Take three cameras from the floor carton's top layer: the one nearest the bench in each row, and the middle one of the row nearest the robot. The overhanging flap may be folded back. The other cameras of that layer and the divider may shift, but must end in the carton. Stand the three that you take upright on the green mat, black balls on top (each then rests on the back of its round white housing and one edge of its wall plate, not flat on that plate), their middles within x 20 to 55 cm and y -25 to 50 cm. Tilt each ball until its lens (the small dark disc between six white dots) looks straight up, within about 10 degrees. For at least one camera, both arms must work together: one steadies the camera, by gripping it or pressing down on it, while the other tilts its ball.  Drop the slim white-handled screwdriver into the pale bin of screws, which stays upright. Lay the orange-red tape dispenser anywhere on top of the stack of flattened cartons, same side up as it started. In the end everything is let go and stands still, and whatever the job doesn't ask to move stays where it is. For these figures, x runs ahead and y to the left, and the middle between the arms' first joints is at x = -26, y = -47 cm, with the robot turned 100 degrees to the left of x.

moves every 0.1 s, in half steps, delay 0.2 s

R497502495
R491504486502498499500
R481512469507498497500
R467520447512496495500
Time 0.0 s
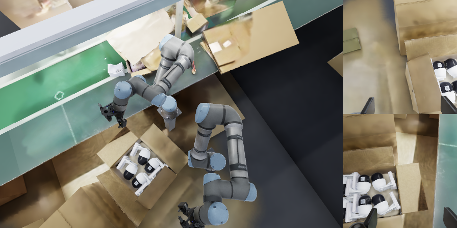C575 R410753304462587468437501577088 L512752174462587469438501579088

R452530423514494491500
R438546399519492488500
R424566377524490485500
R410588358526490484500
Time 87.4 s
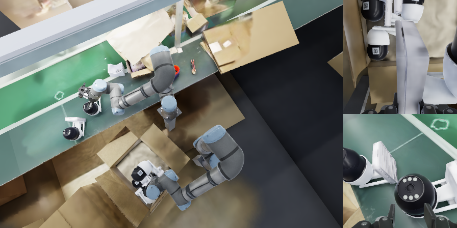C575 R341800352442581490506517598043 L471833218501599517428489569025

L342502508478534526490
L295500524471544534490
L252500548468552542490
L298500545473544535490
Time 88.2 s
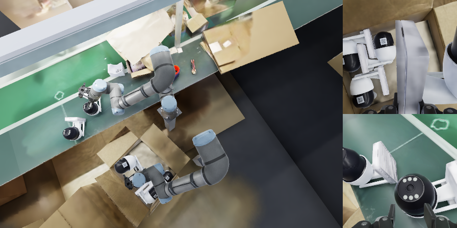C575 R341800352442581490506517598043 L430834225479598500456490589025

L266502683474554551490
L311502657478544542490
L301502706478550548490
L358502658483536537490
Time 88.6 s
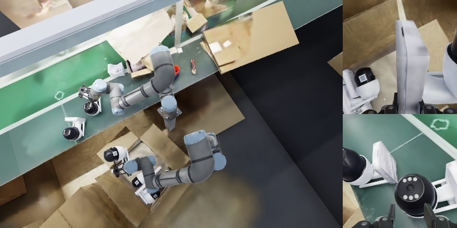C575 R341800352442581490506517598043 L403834242461592496477494597025

L348502707483542545490
L350504754482548551490
L382504715486540542490
L390506758487544548490
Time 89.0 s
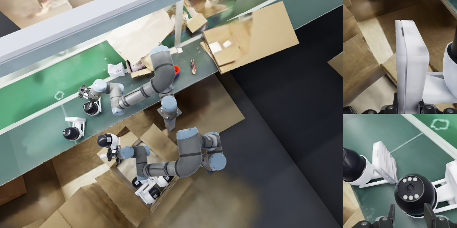C575 R341800352442581490506517598043 L383834264445583498495499600025

L428504693491532537490
L436506729492536543490
L452508758493538546490
L465508710495530538490
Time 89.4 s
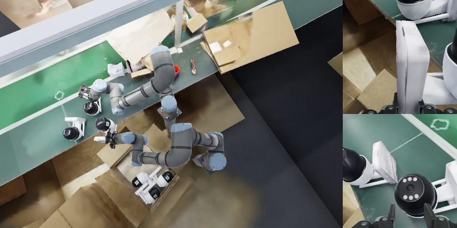C575 R341800352442581490506517598043 L371835292431572504511505599025

L479508727495532540490
L497510723497530538490
L508510720497530538490
L515510697498526534490
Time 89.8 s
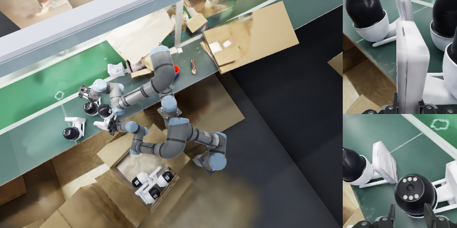C575 R341800352442581490506517598043 L367836320421560513524510597025

L518508652500520527490
L513506600500512518490
L509504558500508510490
L503502530501504506490
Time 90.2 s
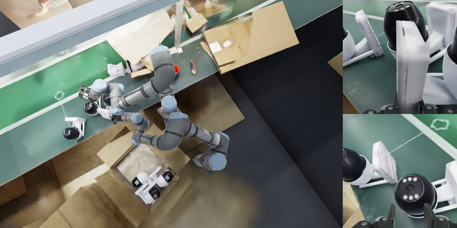C575 R341800352442581490506517598043 L369837342415549521532515594025

L501502515
L499502506
hold
hold
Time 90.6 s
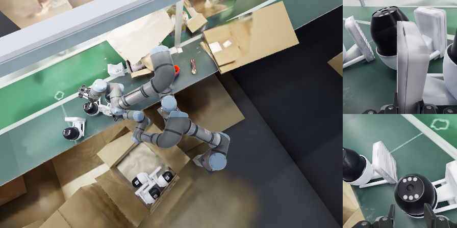C575 R341800352442581490506517598043 L369837345415547523533515593025

hold
hold
hold
hold
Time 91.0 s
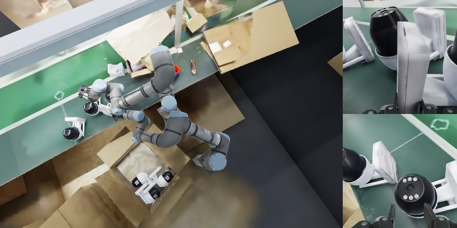C575 R341800352442581490506517598043 L369838346414546523533515593025

hold
hold
hold
hold
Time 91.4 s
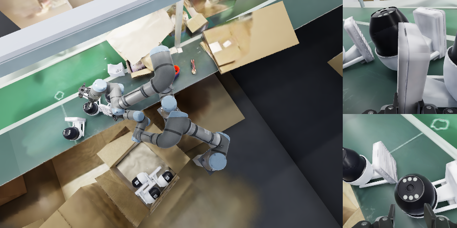C575 R341800352442581490506517598043 L369838346414546523533515593025

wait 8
R503490507500500498500
R507470522500500492500
R514448536499498487500
R517440541499498485500
R515452534499498487500
R511466523500498492500
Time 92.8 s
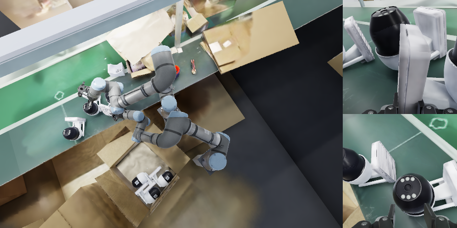C575 R342797355445583490507517598043 L369838345414547523533515593025

R507480514
R504490507
R501494502
R501496502
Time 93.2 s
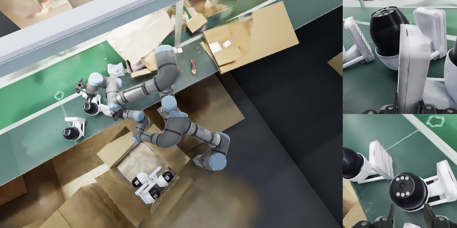C575 R344793358448585489506517598043 L369838345414547523533515593025

hold
hold
R506504510499500498500
R520520536497500487500
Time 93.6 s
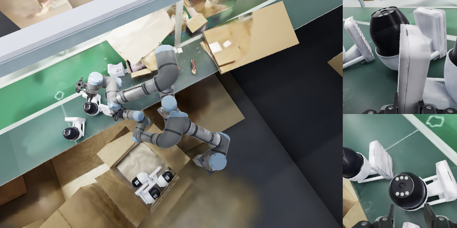C575 R344792358448585489506516598043 L369838345414546523533515593025

R547540573494500472500
R581558611488498456500
R615566640478498444500
R643562653466500436500
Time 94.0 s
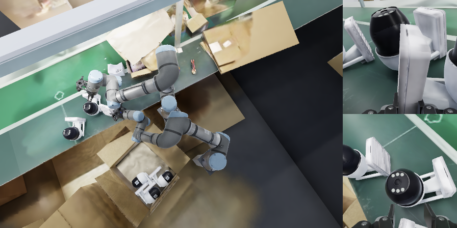C575 R347795363454588488507517598043 L369838345414546523533515593025

R660548649455504438500
R662530633449506445500
R647514607451510456500
R616504577458510468500
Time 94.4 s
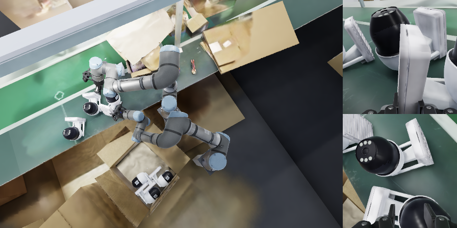C575 R364802382478594475513528595043 L369838345414546523533515593025

R577500549472508479500
R545500527482504488500
R522500513491502494500
R511502507
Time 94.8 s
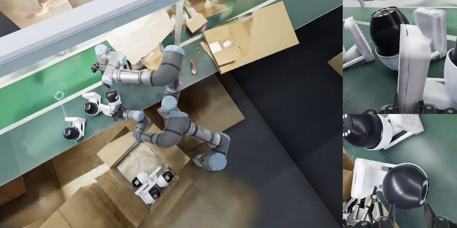C575 R377802391489591461521541589043 L369838345414546523533515593025

R503502503
hold
hold
hold
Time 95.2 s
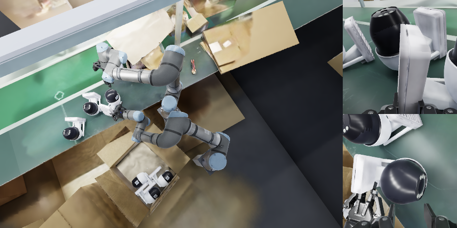C575 R379802392490591459522542588043 L369838345414546523533515593025

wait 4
R500512502500502500460 L498506501501500502490
R499524504500504500460 L495512503504502507490
R499530504500504500460 L493514503506502510490
R501538506500506500490 L493522504507502512490
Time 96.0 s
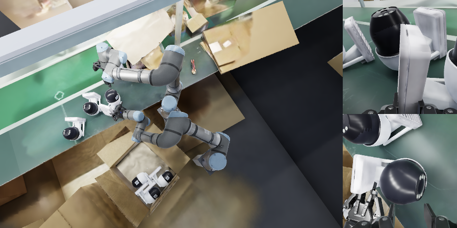C575 R378803392490591459522542588043 L369837345414546523533515593025

R501542506500506500473 L489524502507502514490
R501538506500506500488 L491524502507502512490
R501542506 L491522502506502510490
R500544508500506500500 L494520501504502507490
